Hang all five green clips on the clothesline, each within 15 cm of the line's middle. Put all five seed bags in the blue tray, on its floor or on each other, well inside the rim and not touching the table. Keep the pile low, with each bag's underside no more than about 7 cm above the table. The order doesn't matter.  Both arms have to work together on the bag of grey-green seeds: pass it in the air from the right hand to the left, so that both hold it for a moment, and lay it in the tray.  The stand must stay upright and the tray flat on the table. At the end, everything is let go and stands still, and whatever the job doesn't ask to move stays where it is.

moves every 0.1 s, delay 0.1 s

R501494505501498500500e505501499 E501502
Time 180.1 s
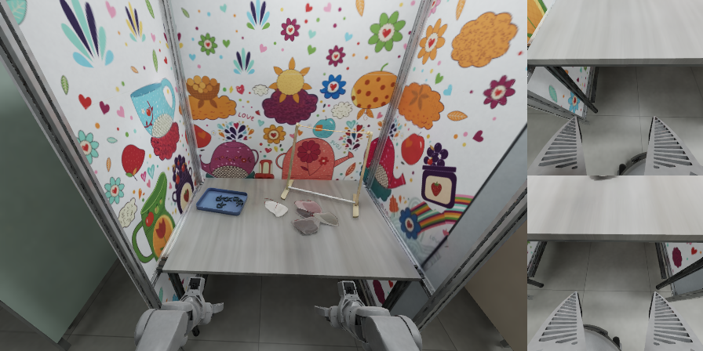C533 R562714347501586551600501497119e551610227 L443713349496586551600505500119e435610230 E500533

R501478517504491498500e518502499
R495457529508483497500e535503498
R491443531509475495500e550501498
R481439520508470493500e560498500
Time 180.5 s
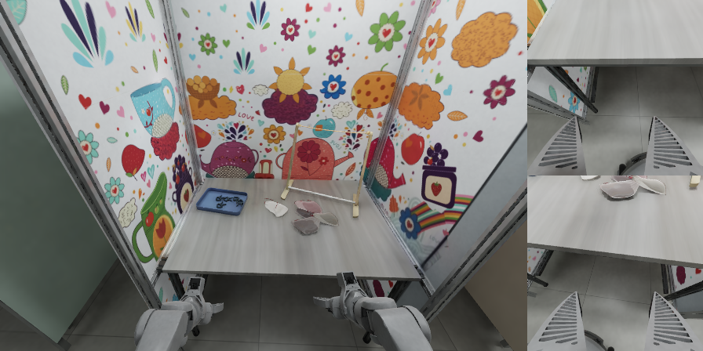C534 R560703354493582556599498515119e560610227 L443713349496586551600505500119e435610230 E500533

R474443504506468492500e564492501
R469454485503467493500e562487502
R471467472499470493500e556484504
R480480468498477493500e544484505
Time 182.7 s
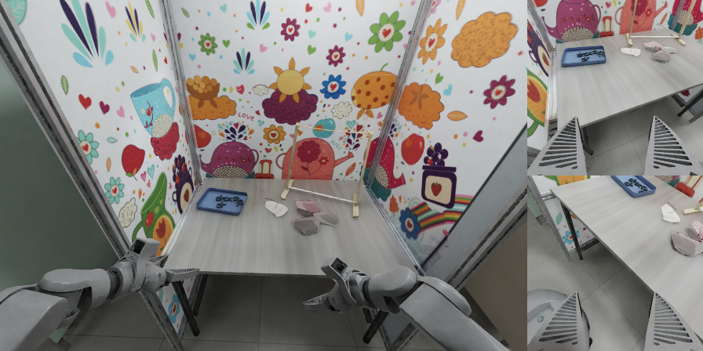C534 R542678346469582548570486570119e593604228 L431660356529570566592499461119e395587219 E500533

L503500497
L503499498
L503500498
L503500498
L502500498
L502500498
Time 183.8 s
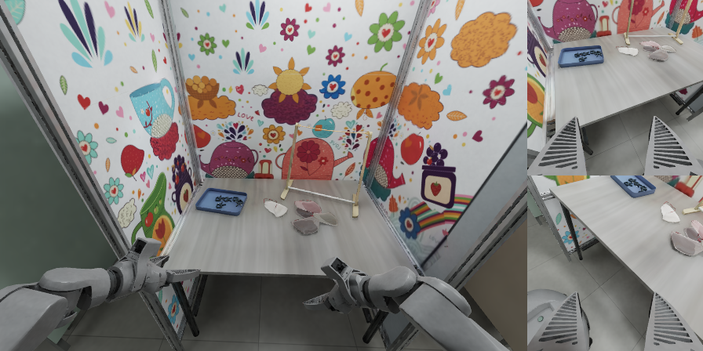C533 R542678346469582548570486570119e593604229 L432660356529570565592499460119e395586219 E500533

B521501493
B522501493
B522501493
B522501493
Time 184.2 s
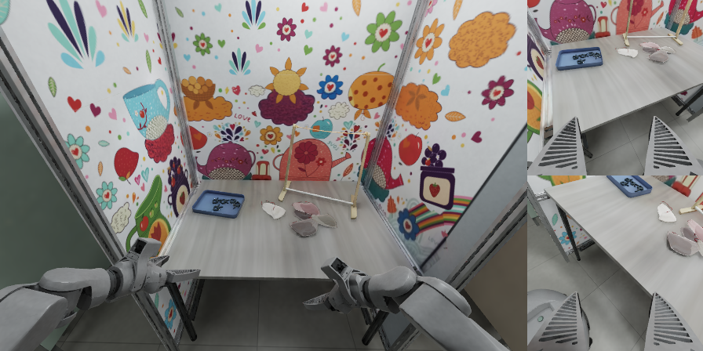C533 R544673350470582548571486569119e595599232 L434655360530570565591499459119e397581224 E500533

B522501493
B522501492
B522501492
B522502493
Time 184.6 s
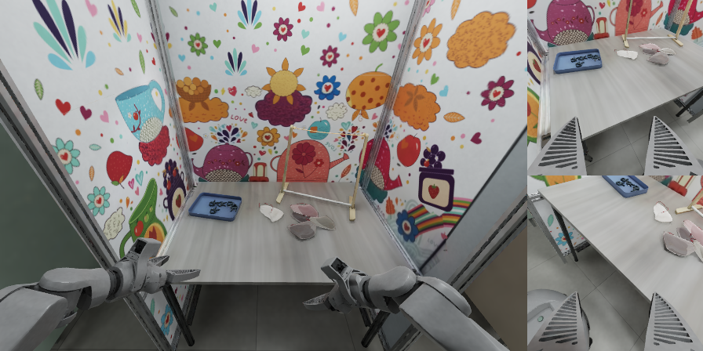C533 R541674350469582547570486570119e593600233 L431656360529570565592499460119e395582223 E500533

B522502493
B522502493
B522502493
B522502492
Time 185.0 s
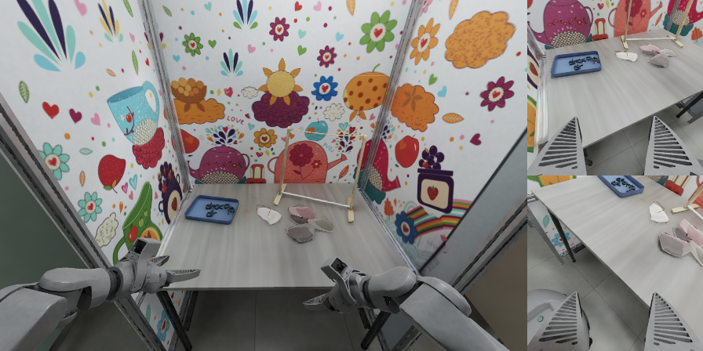C533 R542678350469582548570486570119e593603233 L432659360529570565592499460119e395586223 E500533

B522502493
B522502493
B522502493
B522501493
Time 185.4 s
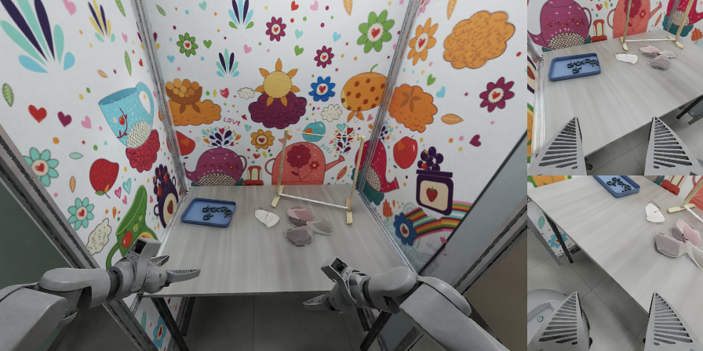C533 R546678349469582547570486570119e597603231 L436659358529570565592499460119e399586222 E500533

B522501492
B522501492
B522501492
B522501493
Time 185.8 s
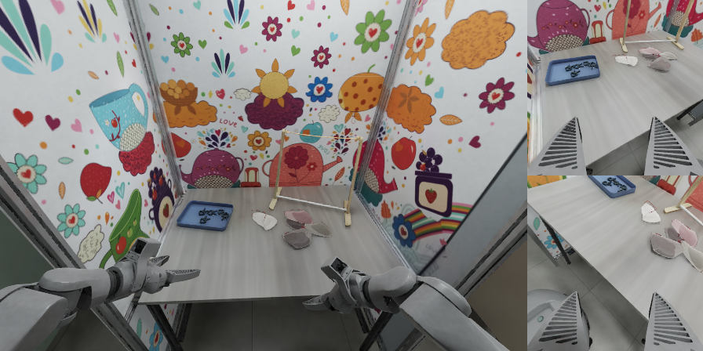C533 R543677348470582548571486569119e594603230 L433659359530570565591499459119e395585222 E500533

B522501493
B522501493
B522501493
B522500493
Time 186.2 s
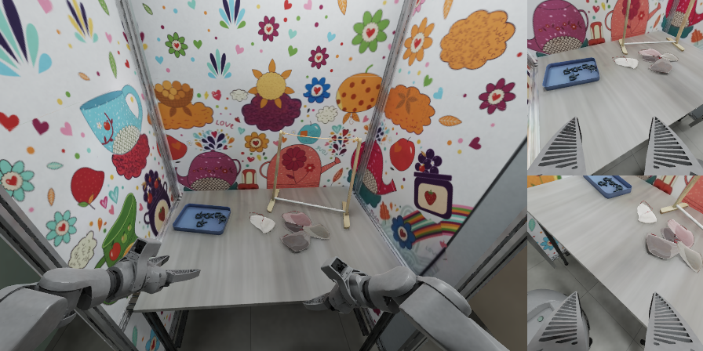C533 R543677348469583547570486570119e595603231 L433659358529570565592499460119e396585221 E500533

B522500493
B522500493
B522500492
B522499492
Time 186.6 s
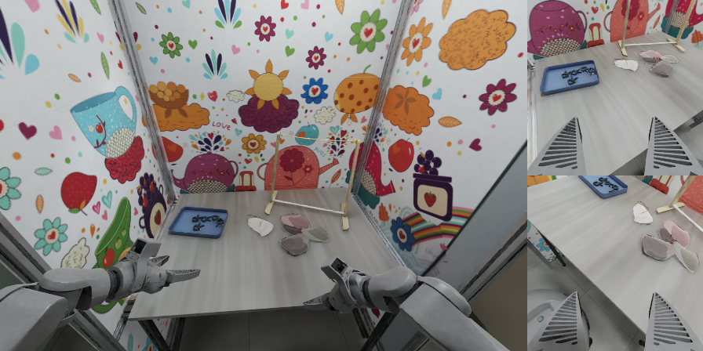C533 R543673353469583547569486571119e596599237 L433655361528570565592499461119e398581224 E500533

B522499493
B522499493
B522499493
B522499493
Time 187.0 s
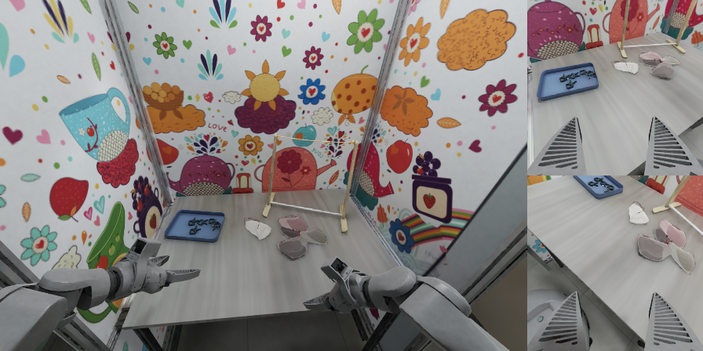C534 R548675349470583548571486569119e599601231 L438657359530570565591499459119e401583223 E500533

B522499493
B522499492
B522500493
B522500493
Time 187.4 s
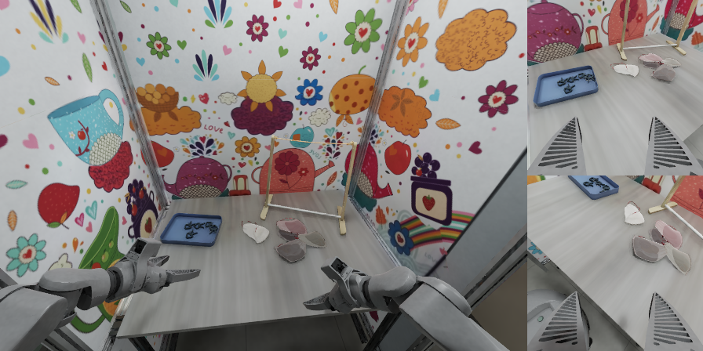C533 R543677348470583548571486569119e594603230 L433659358530570565591499459119e396585222 E500533

B523500493
B523499493
B523499492
B522499492
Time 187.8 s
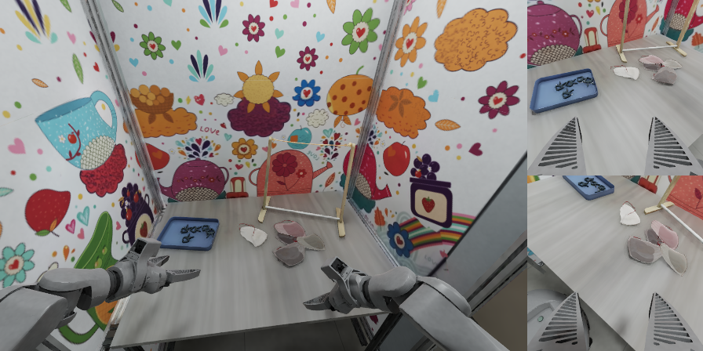C533 R542677349469583548570486570119e593603232 L432659359529570565592499460119e394585223 E500533

B522499492
B522499493
B522499493
B522499493
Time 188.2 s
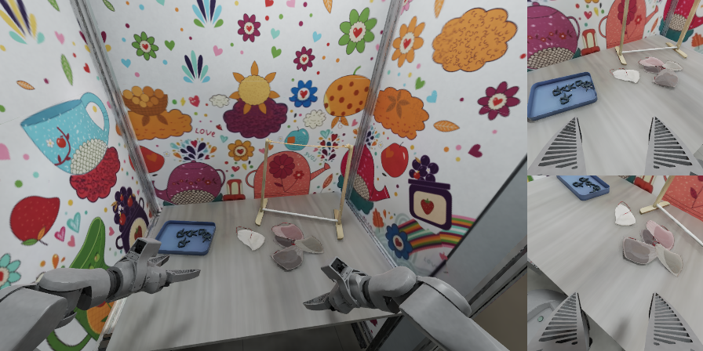C533 R546677347469583547570486570119e597602229 L436658356529570565592499460119e399585220 E500533

B522500493
B522500493
B522500493
B523499493
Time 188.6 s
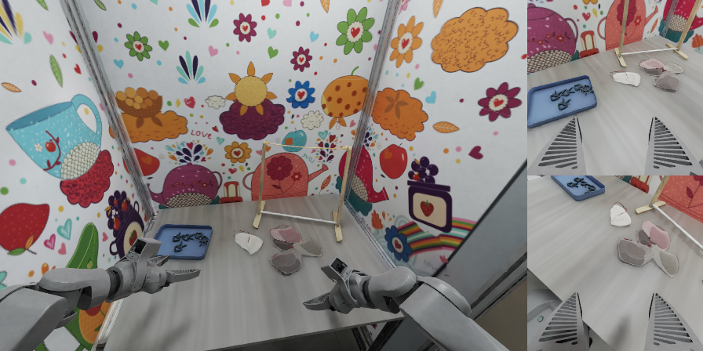C533 R543674345470583548571486569119e593600227 L433656356530570565591499459119e395582219 E500533

B523499493
B523499493
B523499492
B522499492
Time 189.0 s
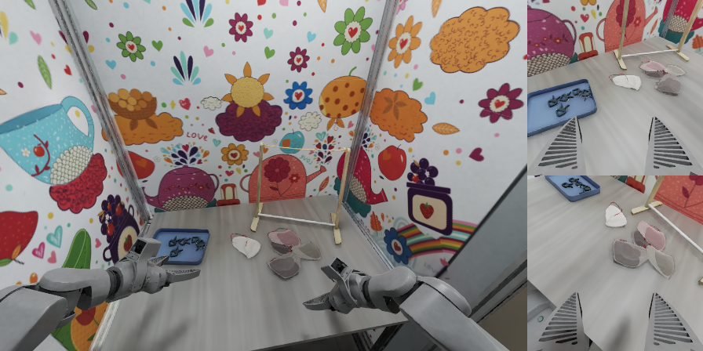C533 R545676346469583548570486570119e596602229 L435658356529570565592499460119e398584220 E500533

B522500493
B522500493
B522500493
B522500493
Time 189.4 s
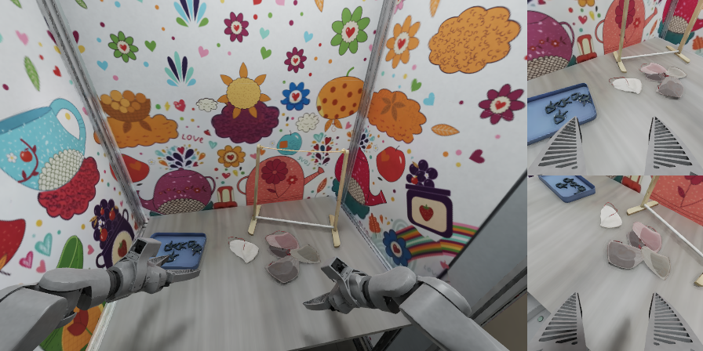C533 R544675349470583548571486569119e594601231 L434657360530570565591499459119e396583223 E500533

B522499493
B522499493
B523499492
B523499492
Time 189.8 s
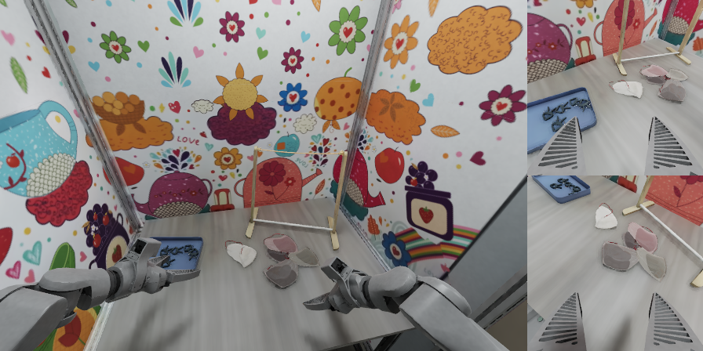C533 R549678347469583547570486570119e600604230 L439659357529570565592499460119e402586220 E500533

B523499492
B523500493
B522500493
B522500493
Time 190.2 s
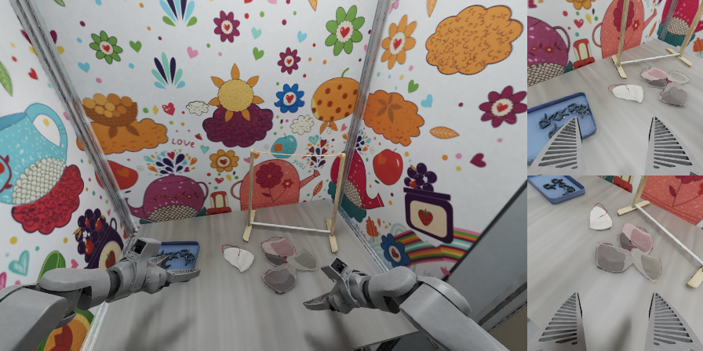C533 R542673347470583548571486569119e591599229 L432655359530570564591499458119e393581223 E500533

B522500493
B522499493
B522499493
B522499492
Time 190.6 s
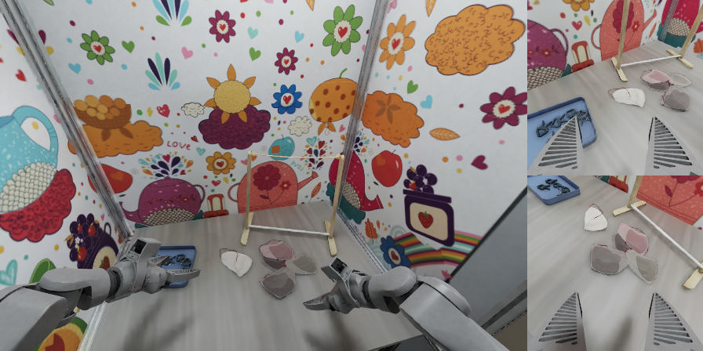C533 R541675348470583548571486569119e592601231 L431657358530570565591499459119e394583222 E500533

B523499492
B523500493
B523500493
B523500493
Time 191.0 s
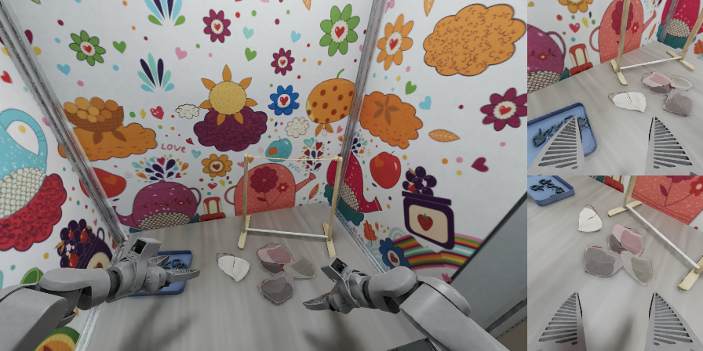C533 R543673350469583547570486570119e594599233 L433655360529570565592499460119e396581223 E500533

B522500493
B522499493
B522499493
B522499493
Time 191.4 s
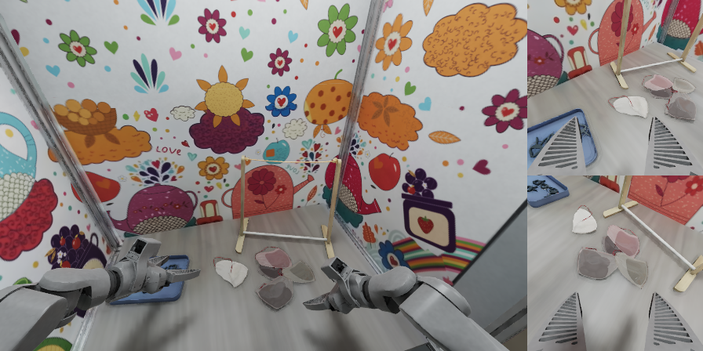C533 R546674349470583548571486569119e596600231 L436656360530570565591499459119e398582223 E500533

B523499493
B523500492
B523500492
B523500493
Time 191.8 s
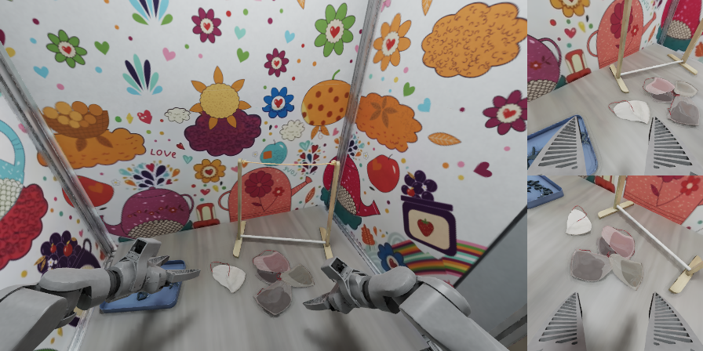C533 R544676347469583547570486570119e596601230 L434657357529570565592499460119e398584220 E500533

B522500493
B522500493
B522499493
B522499492
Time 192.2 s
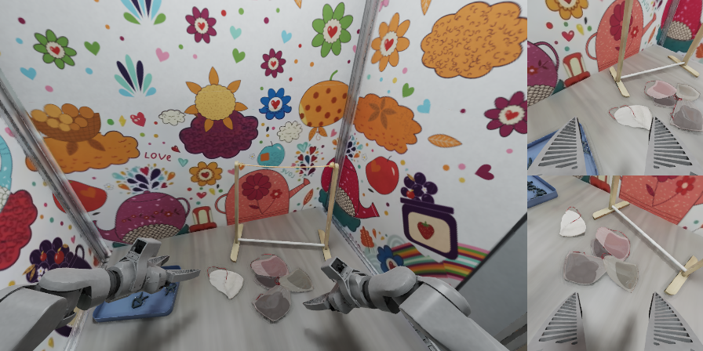C533 R546677348469583547570486570119e597602230 L436658357529570565592499460119e399585221 E500533

B522499492
B523500493
B523500493
B523500493
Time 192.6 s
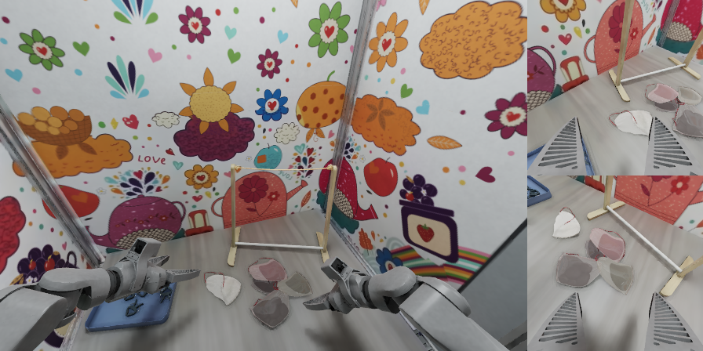C533 R543674349470583548572486568119e592600231 L433656361531570564591499458119e394582226 E500533

B523500493
B522500492
B522500492
B522500493
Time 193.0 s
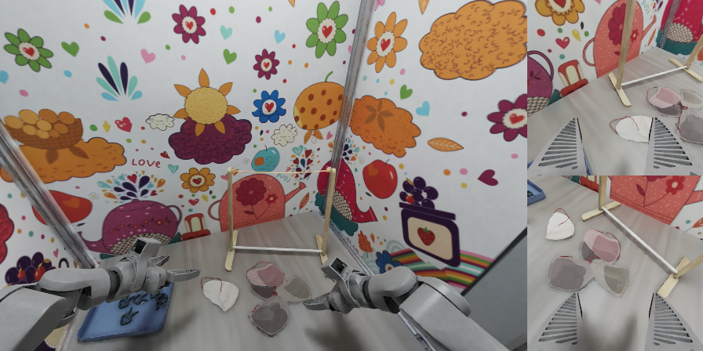C533 R545676353470583548571486569119e596601235 L435657363530570565591499459119e397584227 E500533

B522499493
B523499493
B523499493
B523500493
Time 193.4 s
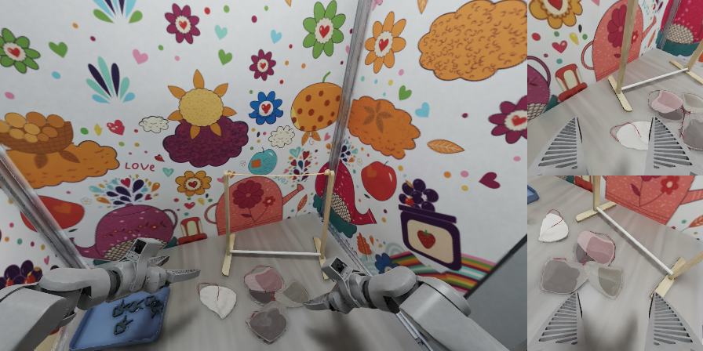C533 R547677347469583548571486570119e598603230 L437659357530570565591499460119e400586221 E500533

B523500493
B522500492
B522500493
B522500493
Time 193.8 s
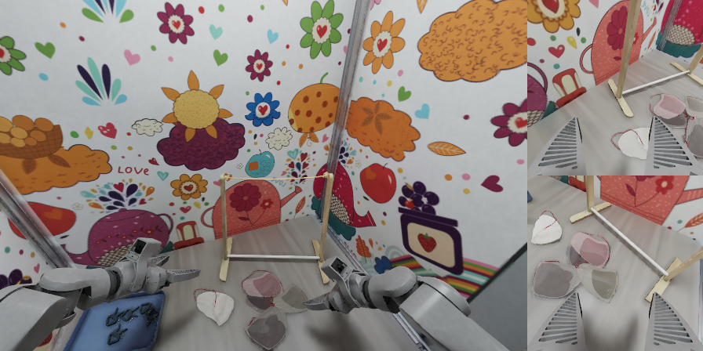C533 R545677347470583548571486569119e595602230 L435658358530570565591499459119e396585222 E500533

B522500493
B523500493
B523500492
B523500492
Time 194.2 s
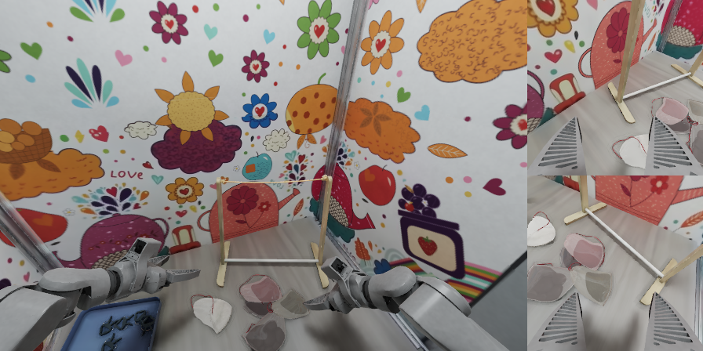C533 R544676348469583547570486570119e595601231 L434657358529570565592499460119e397584221 E500533

B523500492
B523500493
B522499493
B522499493
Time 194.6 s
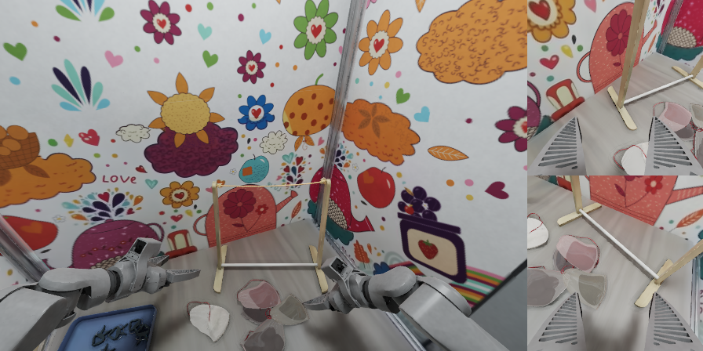C533 R545676347470583548571486569119e596602229 L435658357530570565591499459119e398584221 E500533

B517499495
B513499497
B508500498
hold
